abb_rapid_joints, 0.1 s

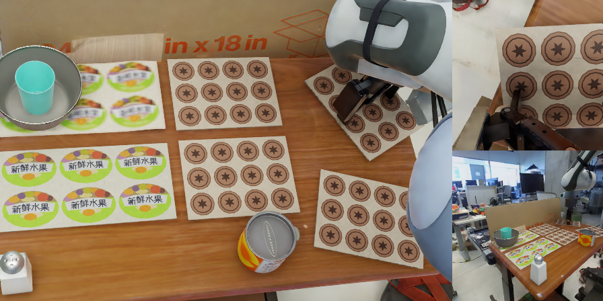R joints -20 49 1 -92 -2 141 -48, 649 -219 2, -1 0 -100, -50 86 1, 88. Camera 159 196 861, 43 -20 -88, -8 -98 19
MoveAbsJ [-19.9,49.1,1.4,-91.6,-2.5,140.6,-47.7], vmax, fine, tool0;
g_MoveTo 87.6;

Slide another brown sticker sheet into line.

MoveAbsJ [-21.3,49.7,3.5,-93.6,-5.4,143.1,-56.8], vmax, fine, tool0;
g_MoveTo 87.4;
